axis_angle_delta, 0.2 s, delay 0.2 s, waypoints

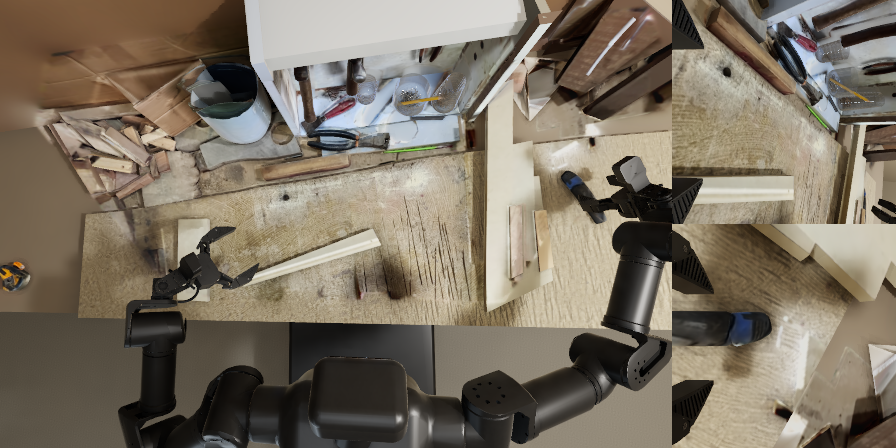R 499 -634 68, 33 12 -94, 57 -82 10, 80. L 338 288 128, 51 -66 -54, -82 -57 -8, 108. Camera 278 -17 1201, 11 7 -99, 1 -100 -7

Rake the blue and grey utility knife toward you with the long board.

right position: 0.0 0.1 0.0; rotation: -0.88 0.38 -0.29 0.3; gripper: 8.0
left position: -4.3 -9.5 -6.0; rotation: -0.36 0.09 -0.93 9.7
